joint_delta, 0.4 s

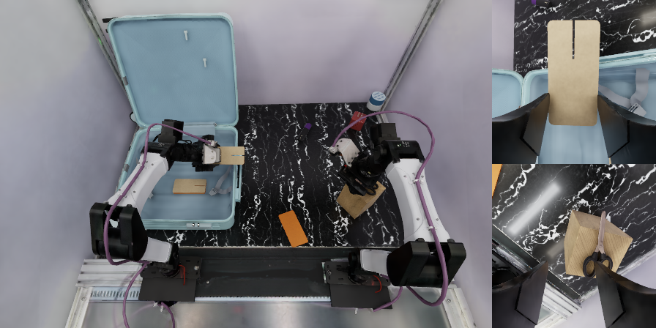R joints -1 71 73 -74 -14 -53, 234 -294 201, 30 23 -93, 80 -60 11, 59. L joints -7 79 62 -35 49 81, 333 161 203, 31 -80 -51, -86 -1 -52, 62. Camera -197 10 958, 55 5 -83, 4 -100 -4

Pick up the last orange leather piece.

R709521495498611822528 L621559586232543676459
